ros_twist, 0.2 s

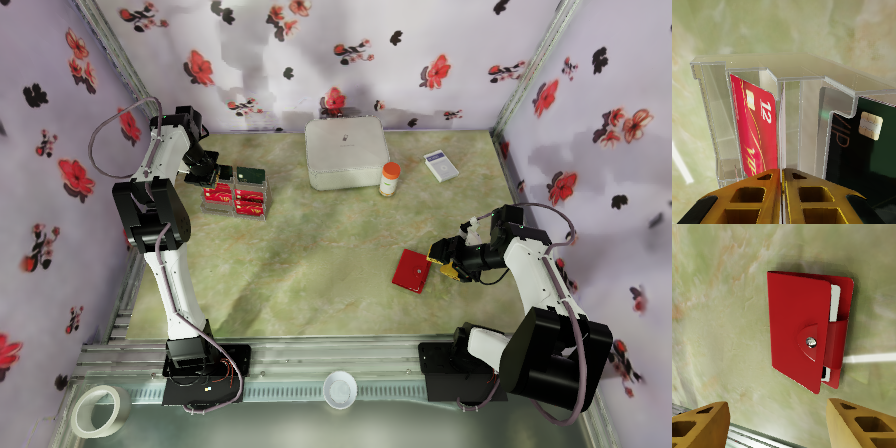R 207 -258 103, 23 56 -79, -33 -72 -61, 49. L 470 346 94, 13 -2 -99, 98 -16 13, 0. Camera -113 -2 851, 50 -1 -86, -1 -100 0

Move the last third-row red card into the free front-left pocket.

right_twist: {linear: {x: 0.000, y: 0.000, z: 0.000}, angular: {x: 0.00, y: 0.00, z: 0.00}}
right_gripper: {position: 0.050}
left_twist: {linear: {x: -0.009, y: 0.000, z: 0.052}, angular: {x: 0.00, y: 0.05, z: 0.00}}
left_gripper: {position: 0.000}
